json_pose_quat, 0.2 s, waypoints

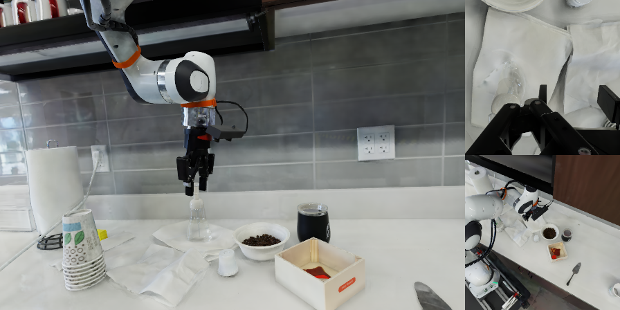R 508 85 190, -4 10 -99, -100 -1 4, 54. Camera -15 -303 346, 88 46 -11, 45 -89 -7
{"arm": {"position": [0.508, 0.085, 0.190], "rotation": [0.023, -0.710, 0.702, 0.050], "gripper": 0.054}}

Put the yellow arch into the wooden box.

{"arm": {"position": [0.484, 0.119, 0.188], "rotation": [0.035, -0.720, 0.692, 0.046], "gripper": 0.055}}
